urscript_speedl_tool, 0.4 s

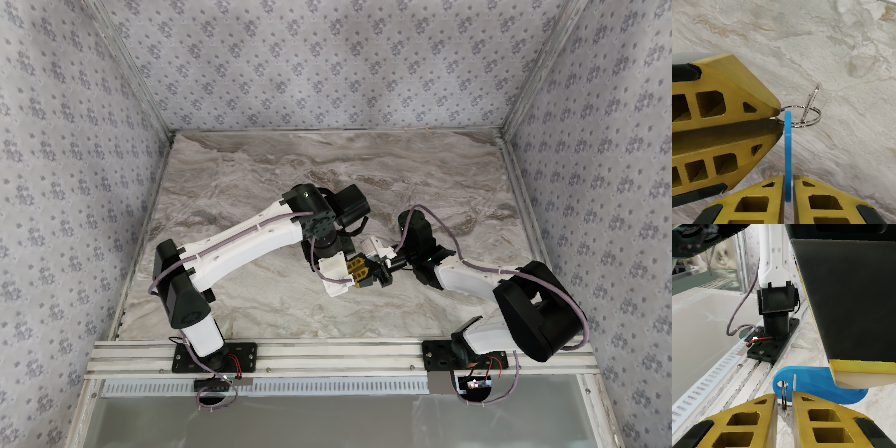R 17 777 317, -93 10 -34, -34 1 94, 5. L -10 759 342, 17 99 1, -94 16 -30, 2. Camera 947, -1 86 51, 100 1 0

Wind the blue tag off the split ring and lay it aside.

speedl(in_tool([0.002, 0.000, 0.000, 0.00, 0.00, 0.00]), a=5) # right
rq_move(255) # right
speedl(in_tool([0.001, 0.000, -0.001, 0.00, 0.00, 0.00]), a=5) # left
rq_move(255) # left
